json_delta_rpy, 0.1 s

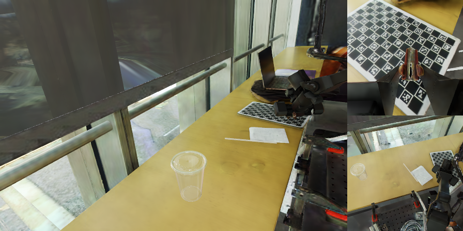R 448 -398 34, 33 -55 -77, -86 -52 0, 31. Camera 353 596 473, 56 -72 -41, -81 -58 -9

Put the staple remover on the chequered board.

{"arm": {"position": {"x": 0.1, "y": 0.1, "z": 0.3}, "rotation": {"roll": -0.2, "pitch": -0.2, "yaw": -0.2}, "grip": 0.77}}
